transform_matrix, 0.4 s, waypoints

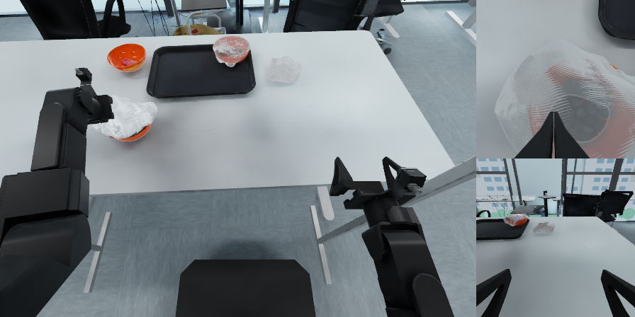R 430 -235 196, 100 0 -8, 0 -100 0, 99. L 656 428 96, 52 10 -85, 18 -98 -1, 1. Base. Camera 216 26 590, 50 0 -87, 0 -100 -1
right matrix: 0.083 0.001 0.997 0.430 -0.002 -1.000 0.002 -0.235 0.997 -0.002 -0.083 0.196; gripper: 0.099
left matrix: 0.833 0.180 0.523 0.656 0.149 -0.984 0.101 0.428 0.533 -0.006 -0.846 0.096; gripper: 0.001
base: 0.000 0.000 0.000

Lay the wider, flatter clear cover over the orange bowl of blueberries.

right matrix: 0.092 0.004 0.996 0.430 0.004 -1.000 0.004 -0.235 0.996 0.004 -0.092 0.196
left matrix: 0.831 0.173 0.529 0.656 0.136 -0.985 0.107 0.426 0.540 -0.017 -0.842 0.096; gripper: 0.035
base: 0.000 0.000 -0.001
